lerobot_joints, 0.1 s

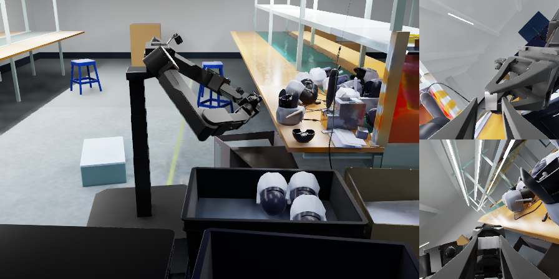R joints -37 39 62 -89 -96 25 -12, 595 -75 137, 58 76 28, 67 -26 -70, 26. L joints 57 -21 -83 66 19 -3 57, 599 -53 134, 1 -92 40, -70 -30 -65, 29. Torso joints 121. Base. Camera 98 -2050 658, 12 93 -34, 99 -13 0
{"right_j1.pos": -37.2, "right_j2.pos": 39.4, "right_j3.pos": 61.9, "right_j4.pos": -89.5, "right_j5.pos": -95.9, "right_j6.pos": 25.1, "right_j7.pos": -11.8, "right_grip.pos": 26, "left_j1.pos": 56.6, "left_j2.pos": -20.7, "left_j3.pos": -83.2, "left_j4.pos": 66.3, "left_j5.pos": 18.9, "left_j6.pos": -2.7, "left_j7.pos": 57.4, "left_grip.pos": 29, "t1.pos": 121.1, "forward.pos": 0.0, "left.pos": 0.0, "turn_left.pos": 0.0}

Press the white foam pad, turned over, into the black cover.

{"right_j1.pos": -37.2, "right_j2.pos": 39.4, "right_j3.pos": 61.9, "right_j4.pos": -89.5, "right_j5.pos": -95.9, "right_j6.pos": 25.1, "right_j7.pos": -11.8, "right_grip.pos": 20, "left_j1.pos": 56.6, "left_j2.pos": -20.7, "left_j3.pos": -83.2, "left_j4.pos": 66.4, "left_j5.pos": 19.2, "left_j6.pos": -2.7, "left_j7.pos": 57.4, "left_grip.pos": 5, "t1.pos": 121.1, "forward.pos": 0.0, "left.pos": 0.0, "turn_left.pos": 0.0}
